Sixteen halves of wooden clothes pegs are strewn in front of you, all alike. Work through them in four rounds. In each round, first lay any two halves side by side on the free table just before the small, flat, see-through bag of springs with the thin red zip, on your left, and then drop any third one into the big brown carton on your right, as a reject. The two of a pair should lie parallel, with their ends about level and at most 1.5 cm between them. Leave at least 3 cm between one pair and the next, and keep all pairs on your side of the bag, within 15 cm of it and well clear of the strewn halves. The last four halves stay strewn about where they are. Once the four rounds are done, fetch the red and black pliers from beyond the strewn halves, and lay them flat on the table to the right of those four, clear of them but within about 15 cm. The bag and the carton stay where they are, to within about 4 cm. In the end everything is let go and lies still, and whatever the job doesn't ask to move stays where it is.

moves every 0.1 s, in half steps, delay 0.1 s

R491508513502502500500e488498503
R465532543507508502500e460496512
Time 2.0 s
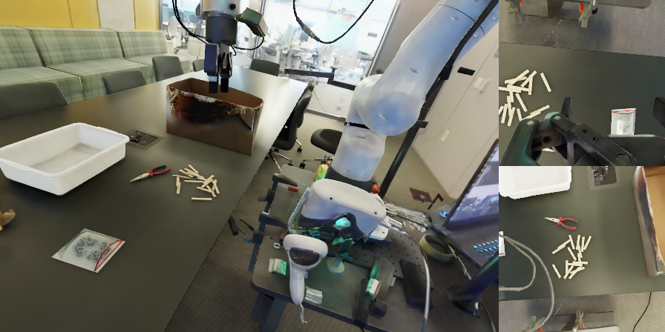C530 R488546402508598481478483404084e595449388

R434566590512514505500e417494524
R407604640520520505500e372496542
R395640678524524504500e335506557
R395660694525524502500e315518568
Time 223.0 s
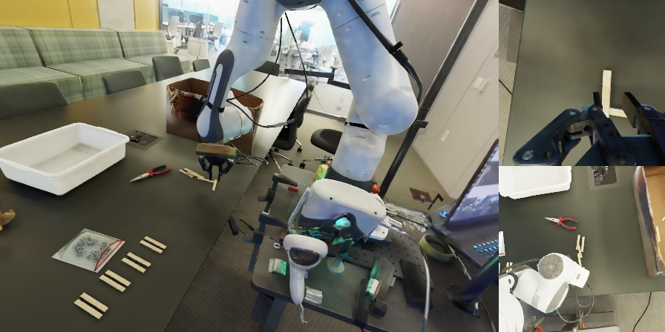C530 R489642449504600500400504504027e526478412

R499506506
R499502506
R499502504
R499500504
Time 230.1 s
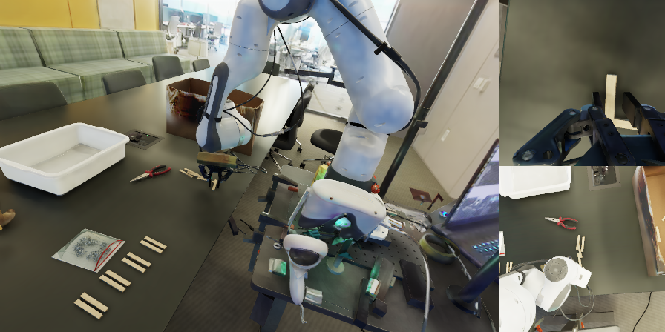C530 R490650449501600501400501504027e522485417

R500502498500500500474
R500502498500500500477
R500502500500500500486
R500492500500500500491
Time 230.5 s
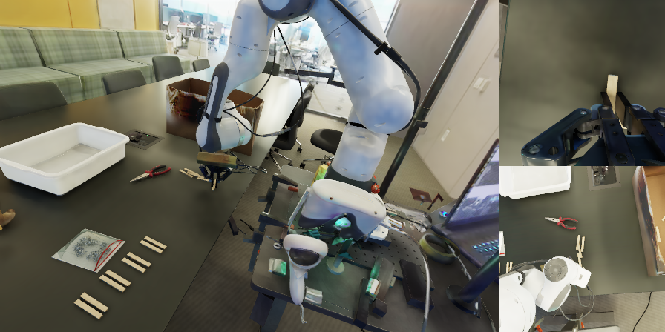C530 R490650449501600501400501504010e522485417

R500484500500500500491
R500470500500500500491
R500458498
R501452498
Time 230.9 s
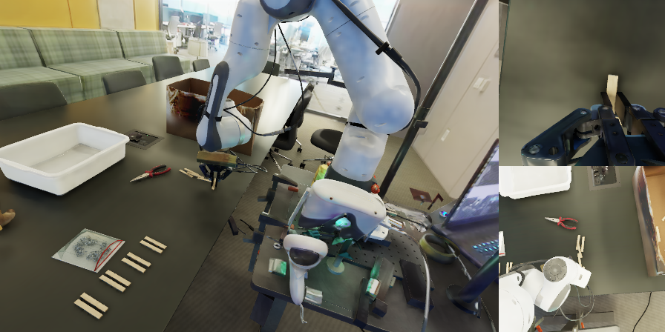C530 R489649450501600502400501504010e523484416

R503450495
R502454493
R504462493
R505474495
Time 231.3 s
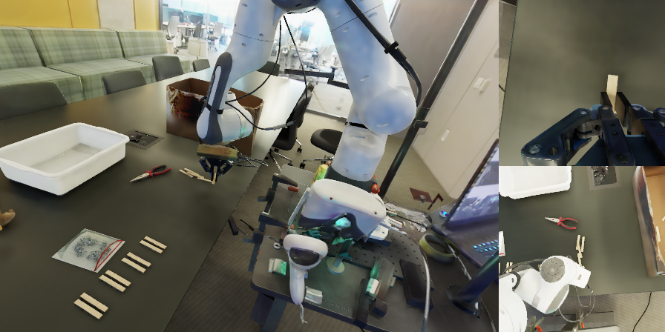C530 R489643450500600502400500503010e525479413

R505486495
R505494497
R503498497
R503498497
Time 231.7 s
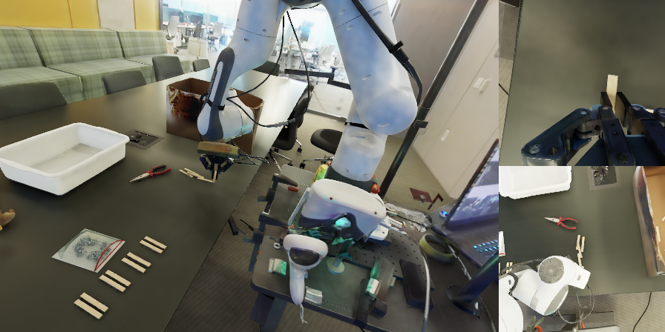C530 R489640450500600502400500503010e527477412

hold
hold
hold
hold
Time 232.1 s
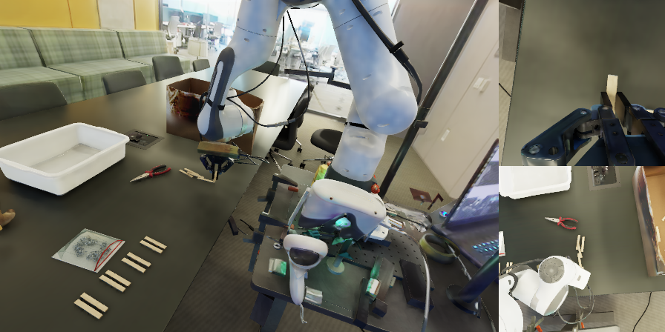C530 R490640449501600501400501504010e527477412

hold
hold
hold
hold
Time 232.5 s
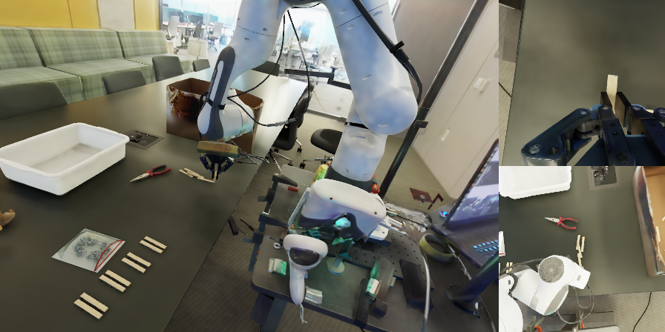C530 R489640449501600501400501504010e527477412

R501490512
R501478522500498500491
R505450546500494500491
R506426565500490500491
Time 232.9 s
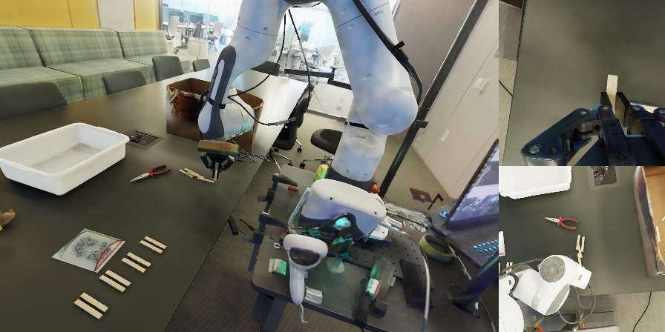C530 R490639451502600501400502504010e528476412

R506402585498486500491
R507386595499480502491
R504380602499476502491
R504378602499474502491
